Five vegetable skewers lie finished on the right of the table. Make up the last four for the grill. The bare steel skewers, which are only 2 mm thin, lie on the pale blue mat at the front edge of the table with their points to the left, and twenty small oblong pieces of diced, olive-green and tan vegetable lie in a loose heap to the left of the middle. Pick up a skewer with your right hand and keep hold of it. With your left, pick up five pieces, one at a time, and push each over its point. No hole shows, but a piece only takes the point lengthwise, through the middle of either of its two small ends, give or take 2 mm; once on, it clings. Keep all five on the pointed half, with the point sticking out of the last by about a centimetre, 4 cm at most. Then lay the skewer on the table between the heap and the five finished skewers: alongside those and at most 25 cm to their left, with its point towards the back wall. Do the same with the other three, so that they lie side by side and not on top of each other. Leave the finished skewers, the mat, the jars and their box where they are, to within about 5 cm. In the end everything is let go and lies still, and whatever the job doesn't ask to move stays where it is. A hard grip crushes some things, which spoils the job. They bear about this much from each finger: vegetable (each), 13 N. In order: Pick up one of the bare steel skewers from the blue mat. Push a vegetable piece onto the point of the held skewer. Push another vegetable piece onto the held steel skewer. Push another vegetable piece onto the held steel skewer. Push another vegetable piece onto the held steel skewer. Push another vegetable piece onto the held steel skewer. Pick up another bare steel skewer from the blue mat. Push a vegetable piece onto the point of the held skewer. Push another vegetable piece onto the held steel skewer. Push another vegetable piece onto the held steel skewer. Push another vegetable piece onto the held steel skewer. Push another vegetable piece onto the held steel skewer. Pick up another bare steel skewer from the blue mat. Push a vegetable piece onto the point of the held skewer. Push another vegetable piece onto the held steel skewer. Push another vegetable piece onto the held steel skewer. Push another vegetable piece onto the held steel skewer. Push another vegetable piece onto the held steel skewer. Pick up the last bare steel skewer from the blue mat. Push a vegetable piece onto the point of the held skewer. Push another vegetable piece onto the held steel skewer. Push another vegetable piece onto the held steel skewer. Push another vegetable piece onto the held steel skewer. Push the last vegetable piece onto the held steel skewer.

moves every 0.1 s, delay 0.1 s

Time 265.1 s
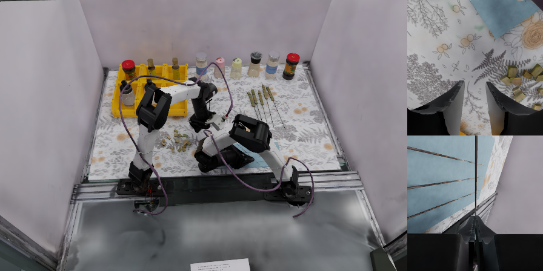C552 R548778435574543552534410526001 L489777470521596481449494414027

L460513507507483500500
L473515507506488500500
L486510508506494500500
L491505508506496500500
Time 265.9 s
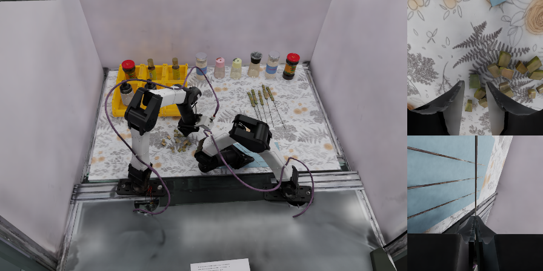C552 R548778435574543552534410526001 L478782470525596488465497406027

L492498503503499502500
L495498503
L497499501
hold
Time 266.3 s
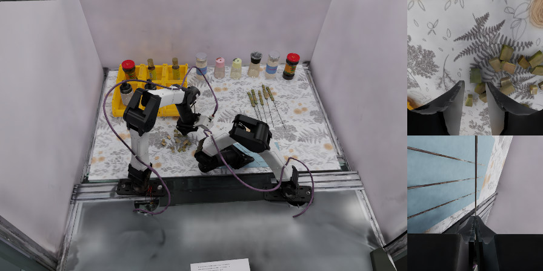C552 R548778435574543552534410526001 L476782471524597491467499406027

hold
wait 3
L501503501
L502506502501500499500
L502508503
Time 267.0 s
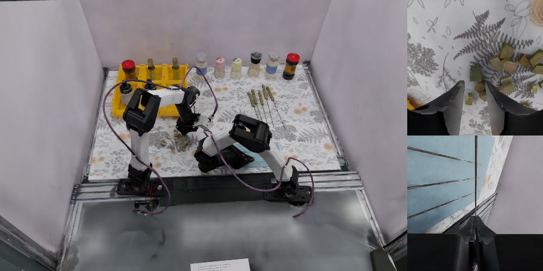C552 R548778435574543552534410526001 L476782471524597491467500406027

L502510503
L503510504
L503511503
L502512502
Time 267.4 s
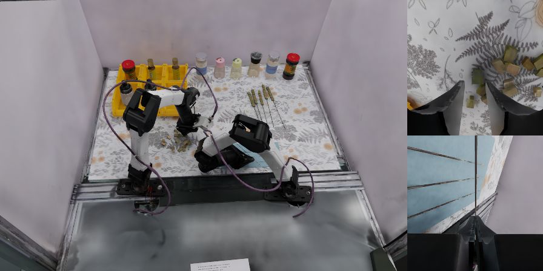C552 R548778435574543552534410526001 L476783472525597493467502406027

L500513499
L498514496497499501500
L498513495497499501500
L498510497497500501500
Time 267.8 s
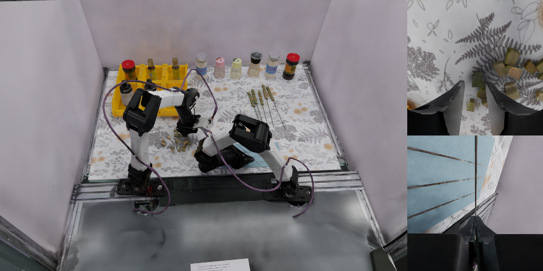C552 R548778435574543552534410526001 L476785472525597494467502406027

L500508499
L500507499
L501507499
L501507499
L501507499
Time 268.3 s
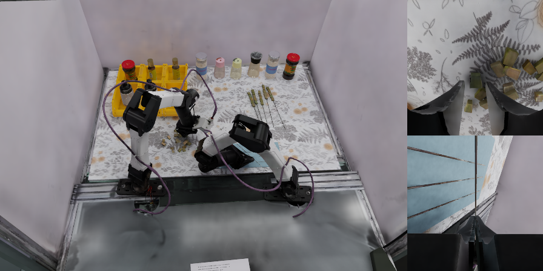C552 R548778435574543552534410526001 L476786471524597493467501406027

L501505499
L502501500
L502499501
L502498501
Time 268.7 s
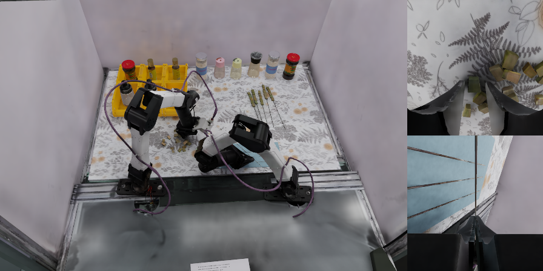C552 R548778435574543552534410526001 L475787471524597491467499406027

L502499501
L502498501
L502498501
L502499501
L502499501
L501499501
L501499501
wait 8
L500499500500499500495
L500499500500500500495
L500499500500500500494
L500500500500500500494
